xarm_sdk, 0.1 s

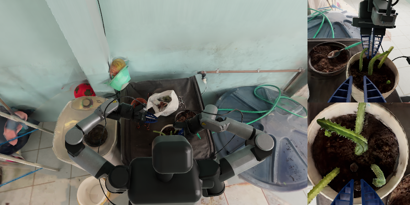R 280 -131 141, 3 45 -89, 100 -7 0, 9. L 345 22 244, -16 -92 -36, -99 13 11, 15. Camera -123 40 1205, 52 -1 -85, -4 -100 -1
right.set_servo_cartesian([280.0, -131.2, 140.6, 179.9, -26.8, 86.1])
right.set_gripper_position(77)
left.set_servo_cartesian([344.8, 22.4, 243.8, 163.6, -67.7, -82.2])
left.set_gripper_position(126)

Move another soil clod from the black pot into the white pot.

right.set_servo_cartesian([278.5, -124.2, 126.1, 180.2, -27.0, 86.2])
right.set_gripper_position(25)
left.set_servo_cartesian([345.0, 22.5, 243.7, 163.6, -67.7, -82.2])
left.set_gripper_position(123)
